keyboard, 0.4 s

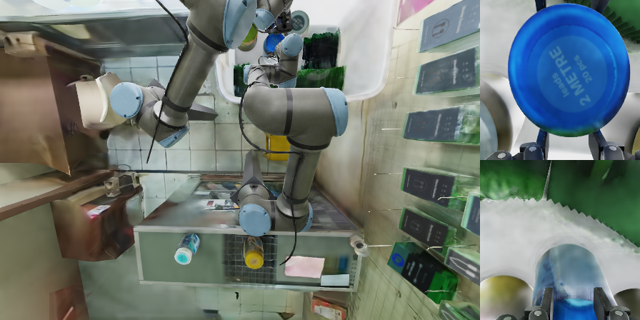R 135 1095 340, -7 98 17, -98 -3 -19, 41. L 112 1104 458, -7 99 -12, -98 -9 -19, 40. Camera 1257, -5 98 -20, 100 6 0

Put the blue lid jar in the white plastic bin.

R> f1 x1 L> w1 x1
